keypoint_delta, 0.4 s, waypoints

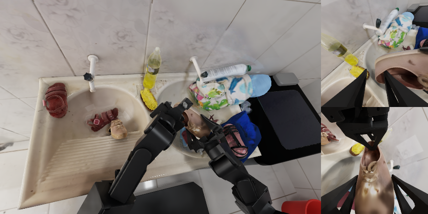R 221 485 176, -41 25 88, 47 -77 43, 79. L 131 464 225, 41 51 76, 78 23 -58, 38. Camera 638, 16 89 43, 98 -18 0

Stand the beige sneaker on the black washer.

R501501500519468517480532481 L503502498520507485480495516
